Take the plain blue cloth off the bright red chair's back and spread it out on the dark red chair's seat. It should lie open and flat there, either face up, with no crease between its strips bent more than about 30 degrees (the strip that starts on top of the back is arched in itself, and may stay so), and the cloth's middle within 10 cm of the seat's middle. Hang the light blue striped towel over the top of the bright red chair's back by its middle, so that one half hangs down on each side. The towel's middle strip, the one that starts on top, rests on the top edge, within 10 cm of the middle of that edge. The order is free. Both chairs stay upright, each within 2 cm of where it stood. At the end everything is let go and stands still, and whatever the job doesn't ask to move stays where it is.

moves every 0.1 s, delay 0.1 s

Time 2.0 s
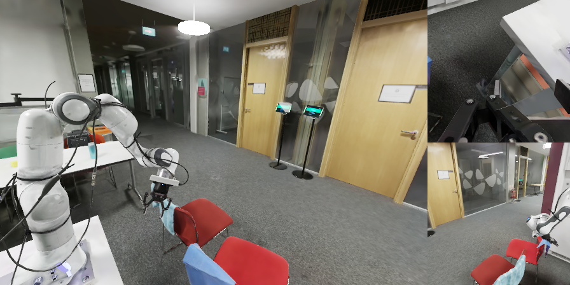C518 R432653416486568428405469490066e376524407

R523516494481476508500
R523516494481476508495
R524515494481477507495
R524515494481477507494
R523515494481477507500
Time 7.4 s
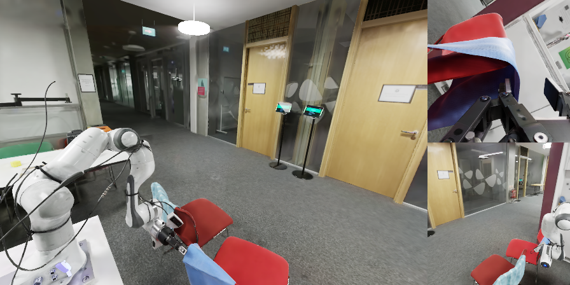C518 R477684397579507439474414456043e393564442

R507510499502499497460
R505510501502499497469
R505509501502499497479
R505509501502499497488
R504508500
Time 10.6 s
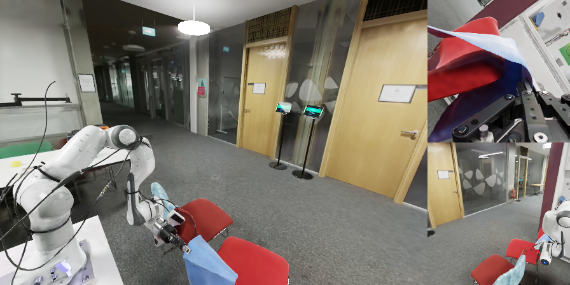C518 R479680397579507439470418452003e394560440

R501502500
R501502499
R502497501506502495497
R503491502513503491497
R503486504520504487497
R503480504524505485497
R502477503526506484497
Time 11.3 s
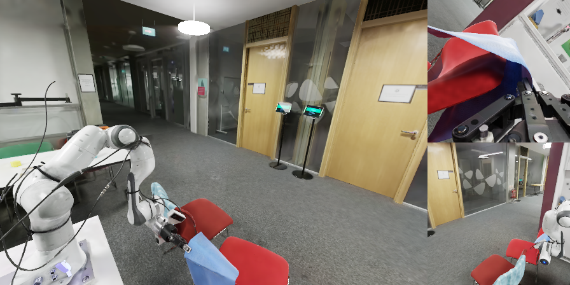C518 R480679398579507439464425445003e393559440

R501476501527507484497
R498480497527506484497
R496485494527505484497
R494490491527503484497
R494493490528502484497
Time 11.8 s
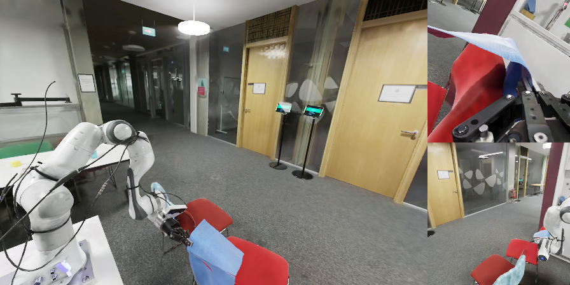C518 R481673400578509438449451429003e392553437

R495494491528501484497
R496494492528500484497
R496494492527500484497
R496494492527500484497
R496494492527500484497
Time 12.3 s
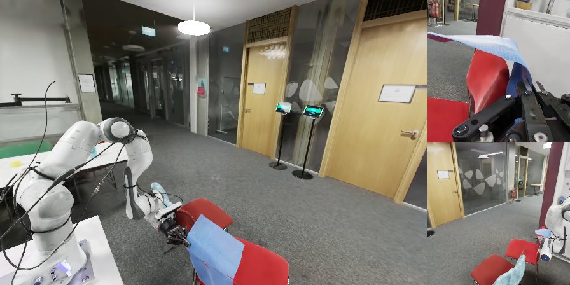C518 R479672398579511440442484420003e391551435

R497494492528500483497
R498494492528500483497
R498493492528500483497
R495505486522500487497
R492518480517499490497
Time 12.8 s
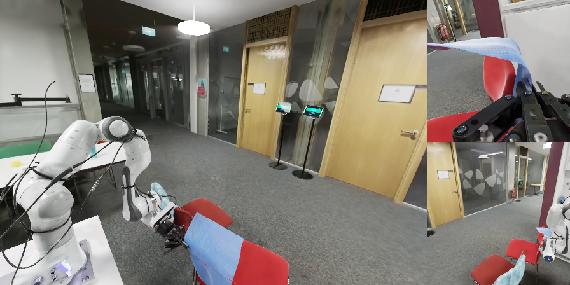C518 R478672397582512444443519420003e391550434

R493518481512499494497
R493528480508499496497
R493535480505499497497
R493537482504499498497
R497544486503499498497
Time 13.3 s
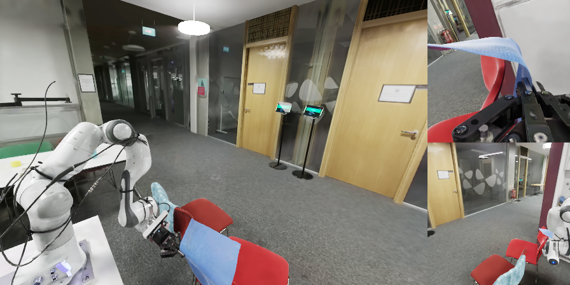C518 R474679390583513446445530422003e393554436

R501548491503499497497
R504539495503499497497
R507540500503500497497
R509538502503500497497
R509530503503500496497
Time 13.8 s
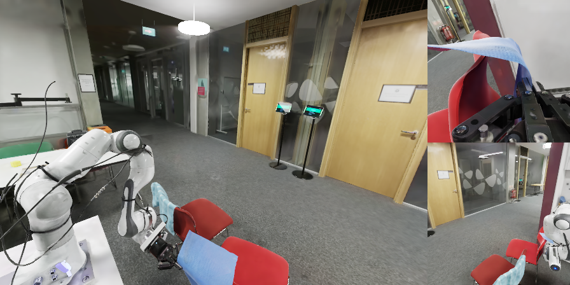C518 R472693388584514447445530422003e398567441

R509527505502501496497
R509522506502501496497
R509519508502502496497
R507514505502502496497
R507511504502502497497
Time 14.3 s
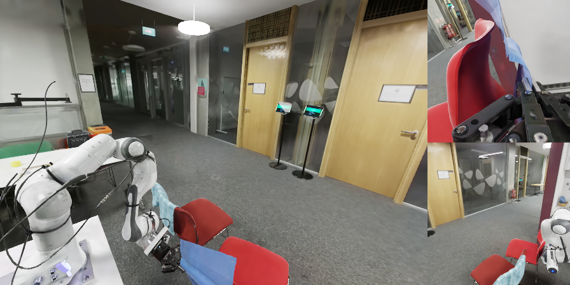C518 R475701392584514448447531421003e400575443

R506509502501502497497
R506508502501503497497
R505508502501503498497
R505508502500503498497
R505508502500502498497
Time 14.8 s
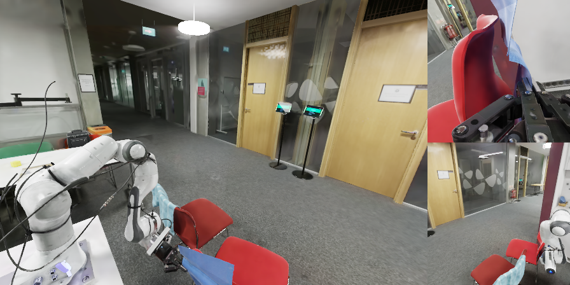C518 R476704395585514449447533422003e400578444

R504506500500502498497
R503505498500502498497
R502503496499503498497
R501502495499503498497
R501501495499503498497
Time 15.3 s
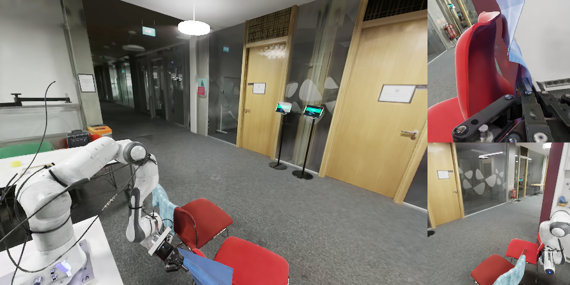C518 R477706396585514449447533422003e401580444

R501501495
R501501496
R501501497
hold
hold
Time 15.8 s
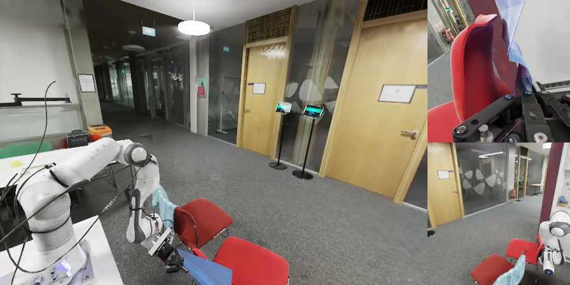C518 R478706395584512446446533423003e402580443

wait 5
R494484490503500503497
R488470479505500505497
R483451475509501509497
R480438476514502513497
R478428488519503517497
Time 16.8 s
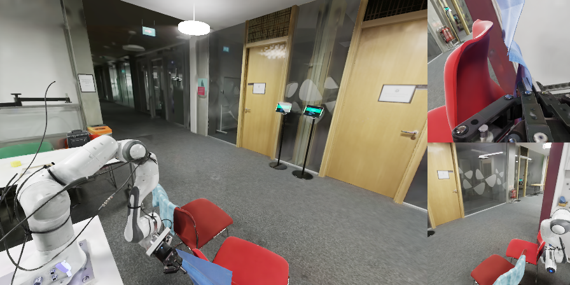C518 R476700390583514446445532423003e401573440

R475422498523504520497
R473420506524504523497
R472419510524504524497
R472417514524503523497
R478435514520501516497
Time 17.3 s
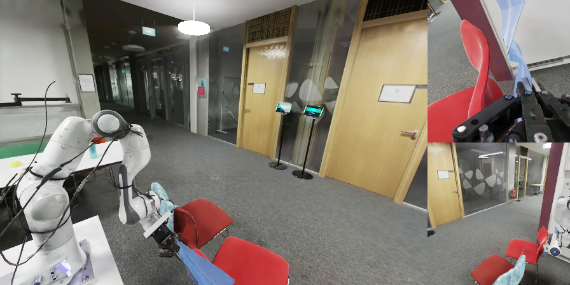C518 R472678389573542447433533433003e392539420

R477435515520502515497
R473437514520502517497
R472435515521502520497
R473429517523501520497
R473425518525501519497
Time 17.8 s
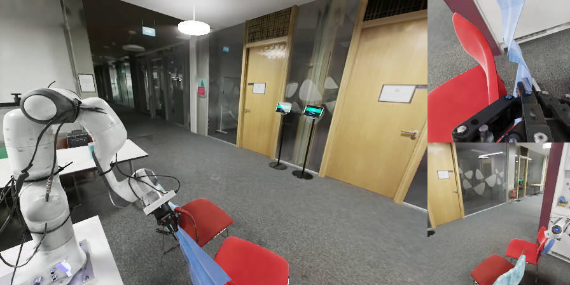C518 R468655393559566453422530445003e372519389

R472424520525500519497
R472426522525499518497
R474430526524500518497
R476434532523500518497
R482441546522500517497
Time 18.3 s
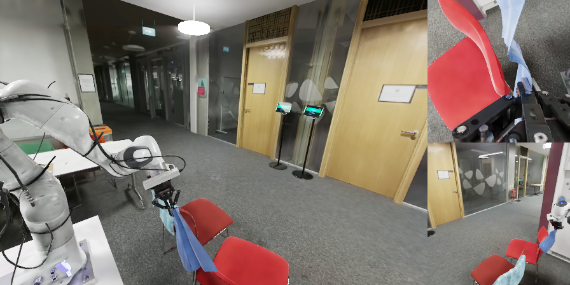C518 R462629399537588471413523457003e349518363

R488446556521500517497
R495460558517500514497
R501471556513501512497
R506480553510501510497
R508489537506501507497
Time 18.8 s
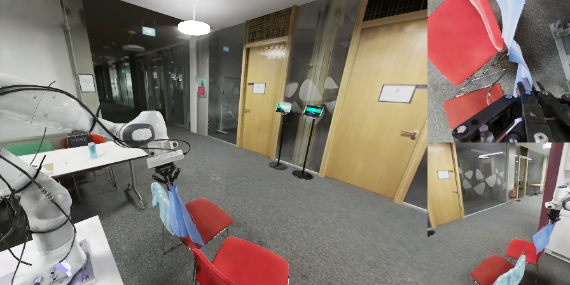C518 R456612417520598493409516463003e348520355

R511493537504501506497
R512495540504501505497
R512494547505501506497
R512495536503501504497
R513495537503501504497
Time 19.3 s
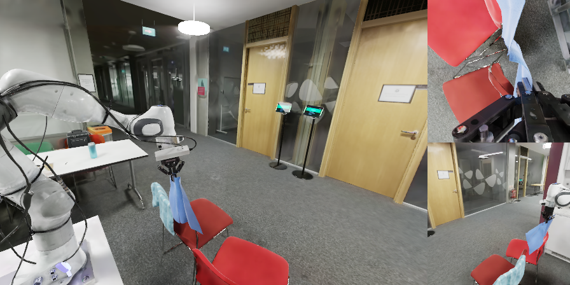C518 R457610432512599500407511464003e355518362

R514495540503502504497
R513494546505502505497
R513494536503501504497
R515495537503501504497
R517496539503501504497
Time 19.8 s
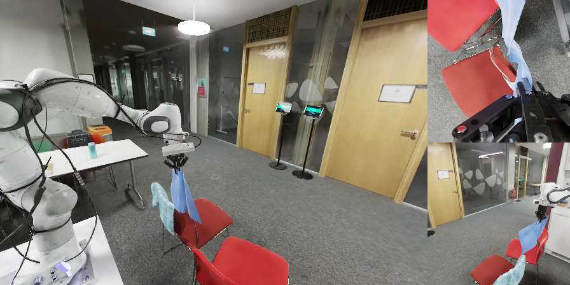C518 R458609447505600506406507466003e361517372

R518496545504501504497
R517497535502501503497
R522499535501501502497
R527501537501501502497
R531502541502502503497
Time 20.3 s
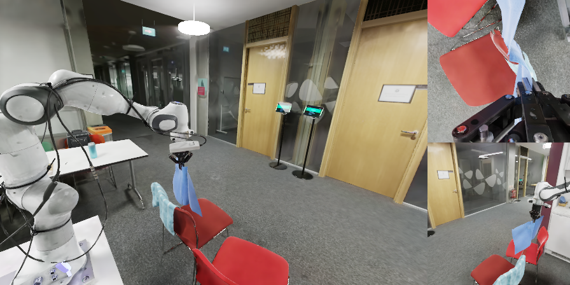C518 R461608460500599511406503467003e366517384

R527502531
R531505531500501501497
R534507532500501500497
R538508534501501501497
R539518532
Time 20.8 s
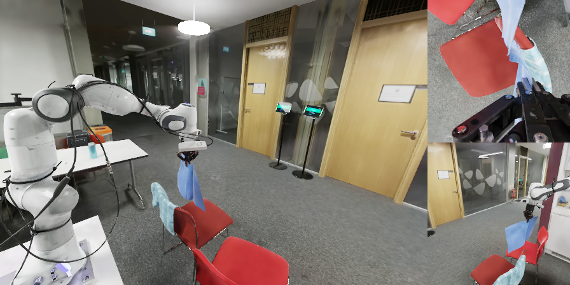C518 R468610473495599515405500468003e371520399

R539527529500501500497
R535530524
R527536517
R521540512499500499497
R516534508
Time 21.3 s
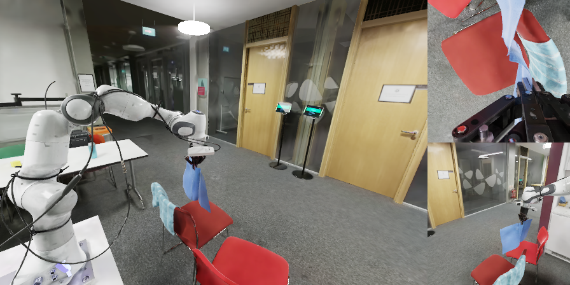C518 R476620481492598516405498468003e378527413

R514534504
R513532502501501497497
R511531501501501496497
R509523500501501496497
R508520499501501496497
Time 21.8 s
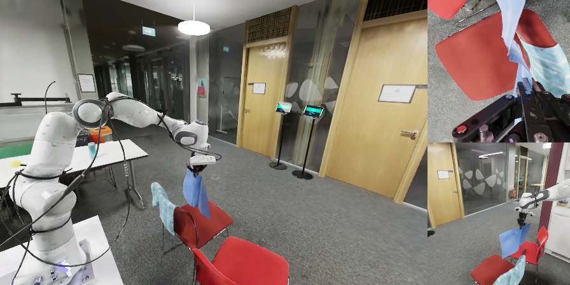C518 R477633482490598515405496468003e381531419

R507517499501501496497
R507516499501501496497
R507515499501501496497
R507513499501501496497
R507512499501501496497
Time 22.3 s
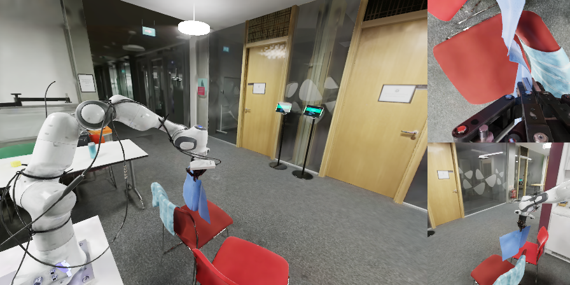C518 R477639482491598515405496468003e382533421

R508511499502501496497
R508511499502501496497
R508510498501501497497
R508507498501501497497
R508504499501501496497
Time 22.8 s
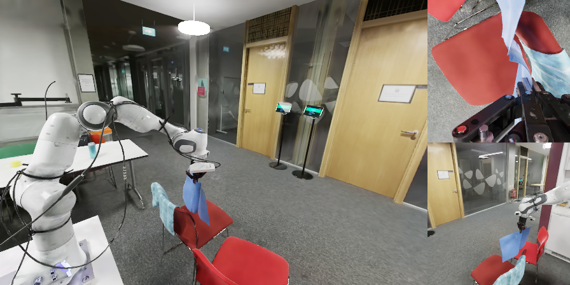C518 R476643482490598515405496468003e383534421

R508502500501501496497
R508501500501501496497
R508501500501501496497
R508501499501501496497
R506501499501501497497
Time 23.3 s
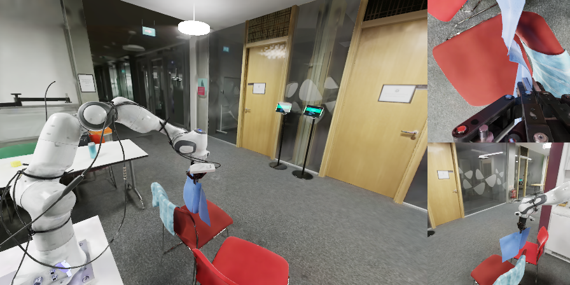C518 R477644482492598516405497468003e383534422

R503501499
hold
hold
hold
R499498500
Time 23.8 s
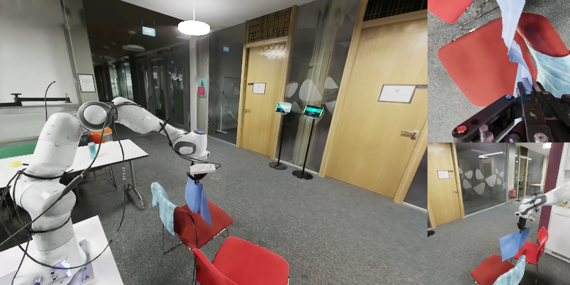C518 R478644482494599516405500469003e383534422

R499498500
R499498500
R499498500
R499498500
R499498500
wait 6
R494500499500506500497
R489500498500512500497
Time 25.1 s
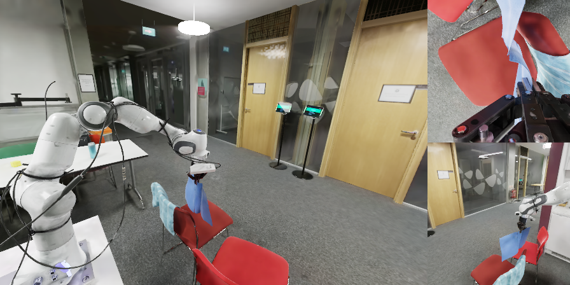C518 R478644482494598517405500469003e383533421

R484500498500517500497
R481499499499520500497
R479498500499522499497
R480498498499523499497
R482498496498522498497
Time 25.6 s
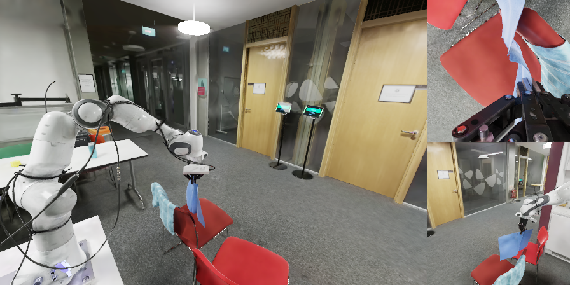C518 R473644482496598519401498487003e380531419

R484498494498519499497
R487498493498517498497
R493497494498512498497
R494497494498511498497
R495497495497511498497
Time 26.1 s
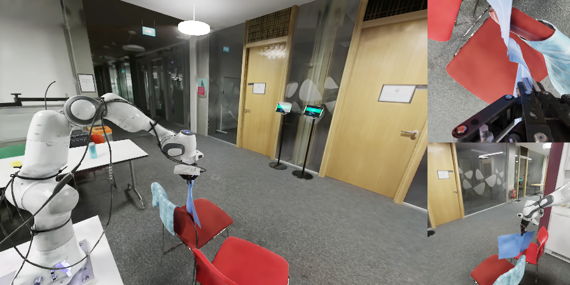C518 R467645482499598519400498505003e375527416

R494497495497512498497
R494497496497512498497
R497497497498509498497
R500497497498507498497
R502497496498505498497
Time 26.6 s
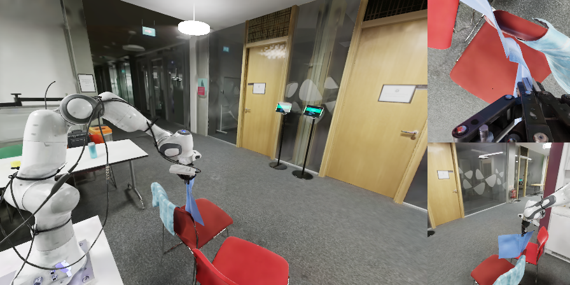C518 R464645481500598519401497515003e373526414

R504497496498504498497
R504497497498503497497
R504497498498503497497
R503497499498502498497
R501498499
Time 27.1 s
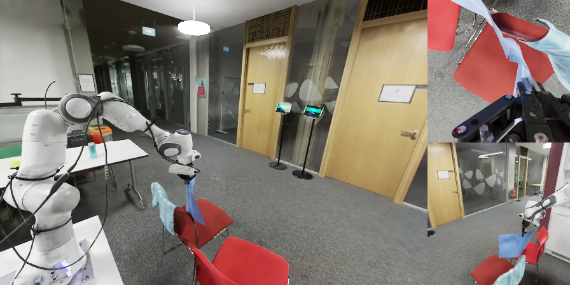C518 R464644480502598518402499518003e373526414

hold
hold
hold
hold
hold
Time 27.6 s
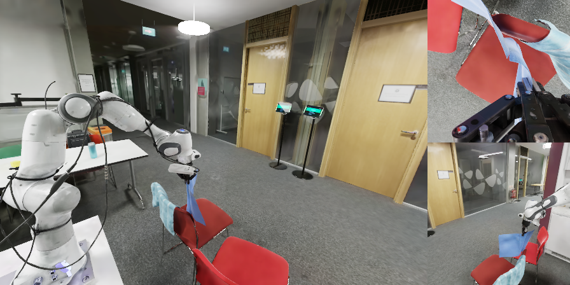C518 R465644480503599517402500519003e372525414

hold
R505480500500496500497
R511460499500491500497
R516443496500486500497
R519434493501482502497
R520445484501477503497
R521459478500474503497
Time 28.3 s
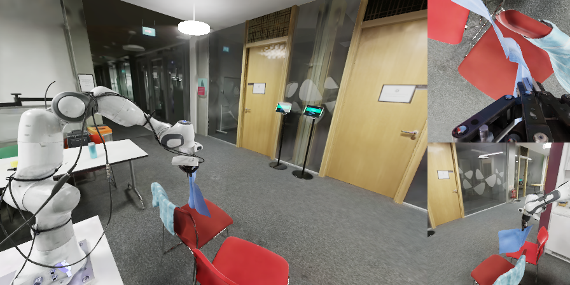C518 R469630479503598517400502508003e372523409

R521477473499472502497
R520489472498471501497
R519495473498471501497
R519498474498471502497
R520499474499471502497
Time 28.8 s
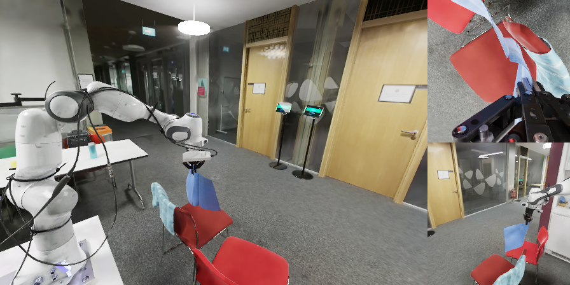C518 R476620468498598518403502477003e375523404

R522500475499470502497
R522500477499470502497
R522500478499470502497
R522501479500470502497
R522502479500470503497
